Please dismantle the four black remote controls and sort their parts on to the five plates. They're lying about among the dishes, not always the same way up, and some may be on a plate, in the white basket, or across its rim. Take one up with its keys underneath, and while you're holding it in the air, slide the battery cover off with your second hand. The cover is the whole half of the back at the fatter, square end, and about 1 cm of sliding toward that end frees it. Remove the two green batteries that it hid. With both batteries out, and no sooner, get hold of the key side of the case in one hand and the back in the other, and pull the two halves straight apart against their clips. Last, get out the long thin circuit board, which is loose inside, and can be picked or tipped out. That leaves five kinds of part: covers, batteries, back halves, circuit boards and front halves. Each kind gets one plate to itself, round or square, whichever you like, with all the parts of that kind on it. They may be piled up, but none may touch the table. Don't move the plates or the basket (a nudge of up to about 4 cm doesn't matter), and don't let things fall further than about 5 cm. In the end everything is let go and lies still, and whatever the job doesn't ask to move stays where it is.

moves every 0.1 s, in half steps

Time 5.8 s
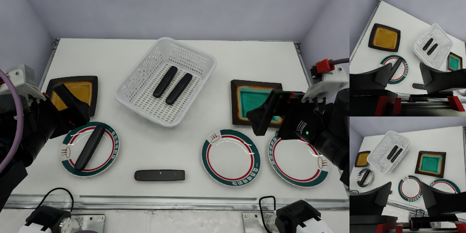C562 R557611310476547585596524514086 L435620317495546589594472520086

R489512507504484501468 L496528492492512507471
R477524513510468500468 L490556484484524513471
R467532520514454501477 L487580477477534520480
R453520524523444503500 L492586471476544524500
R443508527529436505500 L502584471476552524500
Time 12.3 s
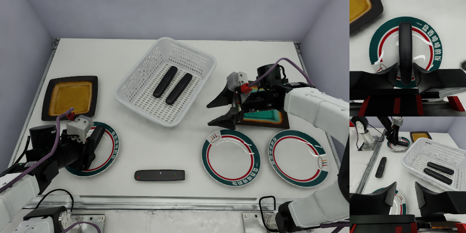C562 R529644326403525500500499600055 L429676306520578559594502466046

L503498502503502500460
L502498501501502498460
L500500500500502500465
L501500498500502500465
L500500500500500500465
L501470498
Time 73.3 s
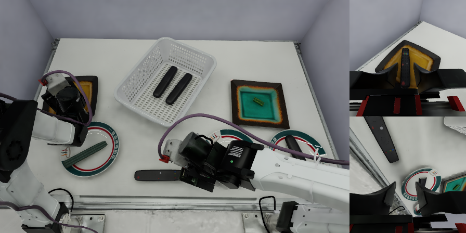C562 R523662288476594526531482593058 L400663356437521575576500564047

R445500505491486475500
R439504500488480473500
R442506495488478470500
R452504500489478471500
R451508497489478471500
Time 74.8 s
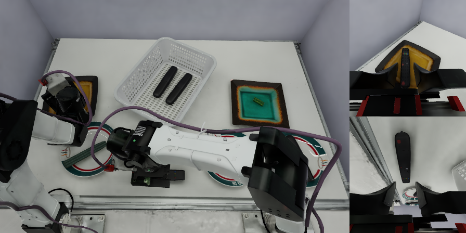C562 R496664286499600501504499600058 L400663356437521575576500564047

R495518506501490488500
R499514507503492490500
R505512507503494490500
R505508507505494491500
R505508507505494494500
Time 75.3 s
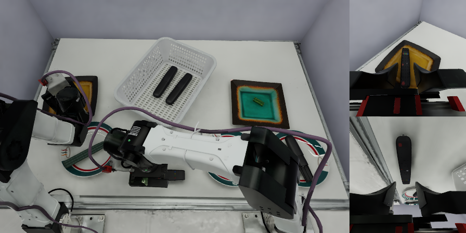C562 R494665286501600500503500600058 L400663356437521575576500564047

R505510507505494494500
R507508508505496494500
R507508508505496494500
R505504507504498495500
R502500507
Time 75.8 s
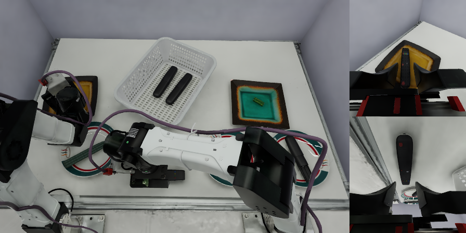C562 R495667286504600500500500600058 L400663356437521575576500564047

R499496504
R499496504
hold
hold
hold
R506514499 L512494494497508488510
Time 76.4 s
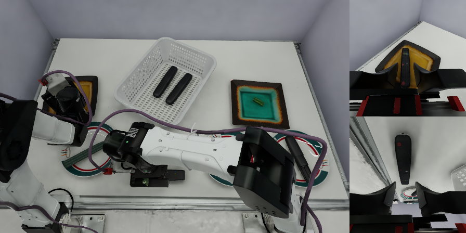C562 R495667287504600501500499600058 L400663356437521575577500564048

R510530497496502502500 L523488490494518475510
R512542497 L537482488491526463508
R512550497 L547474486491530457500
R507550498496500502494 L555490479484534452500
R501548498498500503494 L561510474478536450500
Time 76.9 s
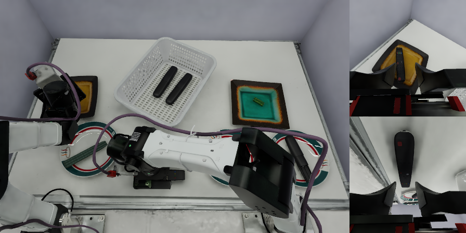C562 R497671286504600501499499600055 L406656355452532582583486554057

R502542497496502502489 L564514474477538449500
R505534497496502499493 L566504478480538448500
R504524498 L569492480482538448500
R505518497 L570486482485538448500
R505516497497502500460 L572484480485538448500
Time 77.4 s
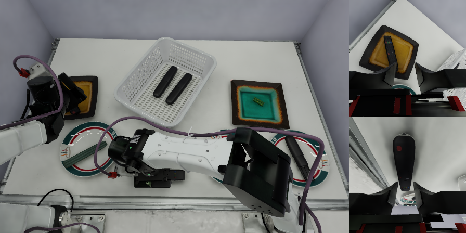C562 R496674286504600501499499600041 L414656352479549584586468540057

R505514497497502500460 L571482477485538448500
R505484497497502500466 L573480476485538448500
R507454498499502502466 L573476476487538449500
R506452499499502502466 L560478479489530459500
R494426511511498509490 L559474477491528460500
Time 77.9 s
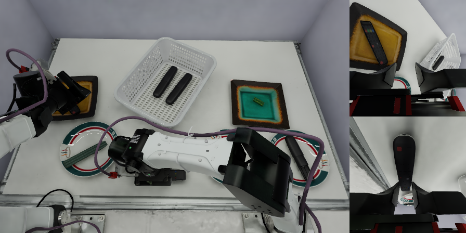C562 R497674286506600500499500600035 L422654350507557582581449529057

R482402526525496517490 L559472477491528460500
R476400530528496519490 L549472480493524464500
R470390545540494524490 L553468481493528461500
R466390552546494526490 L557468479491530457500
R464394558553492526490 L563468476488534450500
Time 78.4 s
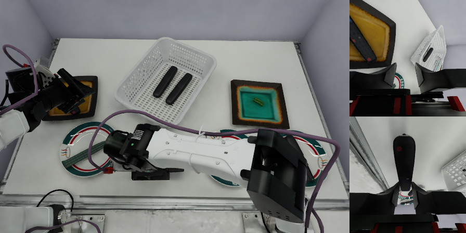C562 R495663291499599515497485599035 L429649349528557578574436521057

R459394565558492530490 L567470474485536448500
R454396571562492534490 L569476468484538446500
R455400574564492535490 L571474465482540445500
R459410572564492532490 L571470465483540444500
R460414573564492532490 L568466465483538444500
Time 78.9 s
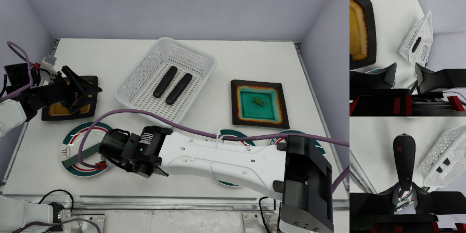C562 R489652301484589542494457590035 L438646347555551566558420514057

R456416575565494534490 L570462463485538442500
R453414575567494538490 L569460460485540442500
R449412574569494539490 L568456462485540442500
R447410573569494542490 L565454462485540442500
R446410575569494544490 L568456446487536449500
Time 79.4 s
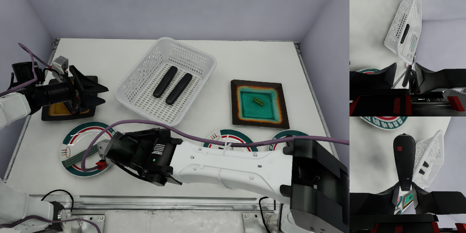C562 R485650311472571564493432573035 L447643344577537552536408512057

R447408578568496546490 L574460429487532454500
R451406576567498548490 L558464436492524468500
R451400576567498550490 L539474447493518477500
R455406574566500549490 L522470466498512483500
R462418574564502545490 L515472471500510487500
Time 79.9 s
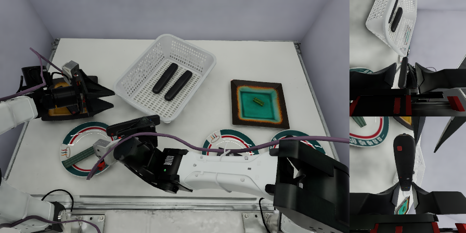C562 R477646319455543578500413549035 L454641339585529544526404513057

R466434570559502541490 L514476473500510487500
R476446560551504538490 L515478471499510489500
R486448553544504535490 L513482474499508489500
R494448546536506531490 L510490480498506493500
R499448540532506530490 L507496488497504495500
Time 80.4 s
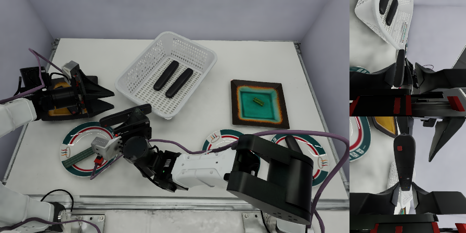C562 R471646327449520584509404528035 L455638336588525541522403511057

R500452533529504528490 L504500495
R499458527526502528490
R497462523525500527490 L500504500
R495462519523500526490 L499504502
R497462513517500524490 L499504502
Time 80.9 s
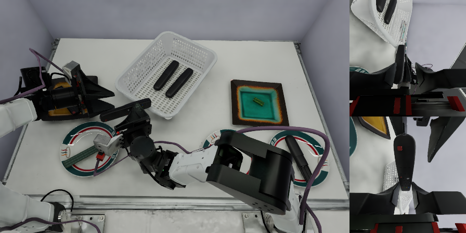C562 R471646331449507586514402517035 L455637335588524540521403511057

R498460509512498520490 L499504502
R498460506508498519490 L499504502
R498462506508498519490 L499504502
R499462504508498519490 L499504502
R499462504508500519490 L499504502
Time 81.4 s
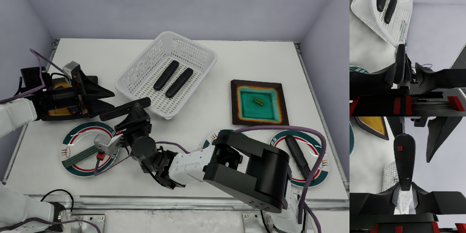C562 R471645332449504586516402515035 L455638335588524540521403512057

R499464504508500516490 L499504502
R500472503506500512490 L499504502
R499478502504500508490
R500486500502500507490 L499504502
R500492500
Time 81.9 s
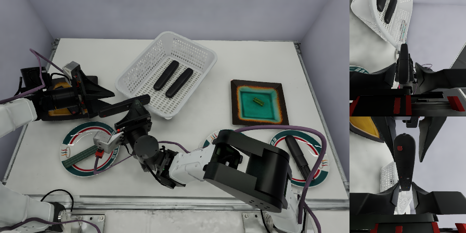C562 R471642332449499586522403512035 L455638335588524540521403512057

R500494500
hold
hold
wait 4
L517508495
L530512491500498503500
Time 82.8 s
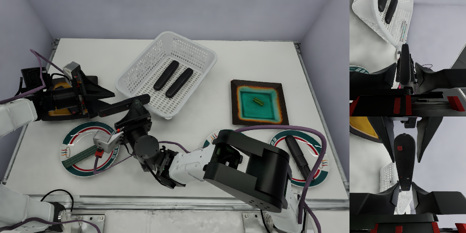C562 R471642332449498586523403512035 L456639335588525540521403513057

L531510489
L529498489
L519484492510498503500
L517480488510498503500
L514478488510498503500
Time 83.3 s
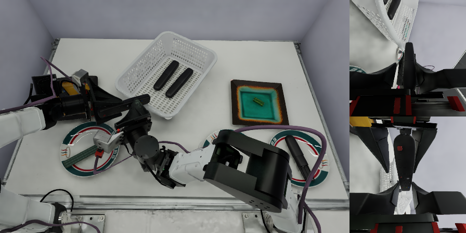C562 R471642332449499586523403512035 L461642332587528540523404516057

L516480487510500500494
L518480481508502499494
L521480476508506499495
L524482470507508498500
R500496500 L527482465505510497500
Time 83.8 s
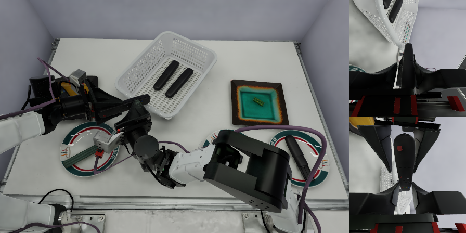C562 R471642332449499586522403512035 L460642332584529545525404515052

R500496500 L527482465504510495500
R500496500 L526482467502512494494
R500496500 L527482465501516493494
R500496500 L527484465502516491500
R500494500 L527486465501516493500
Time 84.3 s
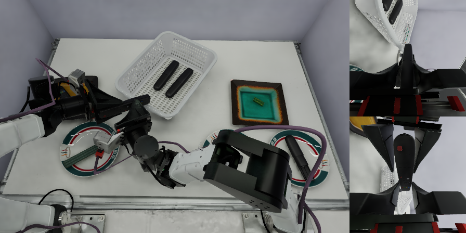C562 R471642332449500586522403513035 L460642332583529547525404514046

R500494500 L527486465501516493500
R500494500 L526486467501516493500
R500494500 L526486467501516493500
R500494500 L526486467501516493500
R500494500 L526486467501516493460
R500494500 L524486466501516493460
